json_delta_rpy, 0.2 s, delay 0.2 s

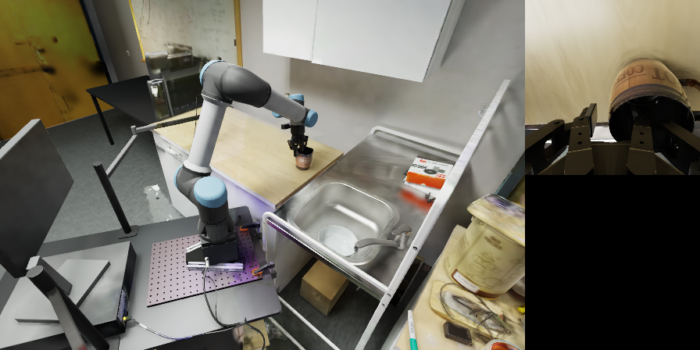R 492 340 101, 1 -30 -95, 92 39 -11, 34. Camera -8 -753 833, 21 78 -60, 96 -26 0

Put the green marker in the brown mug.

{"arm": {"position": {"x": -5.1, "y": -7.7, "z": 31.0}}}
